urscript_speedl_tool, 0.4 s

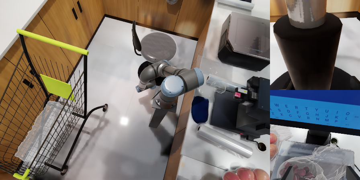R 413 637 -395, 47 88 -11, -22 0 -98, 87. L 244 1653 1029, 34 54 77, 91 1 -40, 88. Camera 1048, 0 92 40, 100 0 0

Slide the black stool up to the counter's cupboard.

speedl(in_tool([0.000, 0.000, 0.000, 0.00, 0.00, 0.00]), a=5) # right
rq_move(1) # right
speedl(in_tool([0.005, 0.055, 0.002, 0.00, 0.05, 0.00]), a=5) # left
rq_move(0) # left
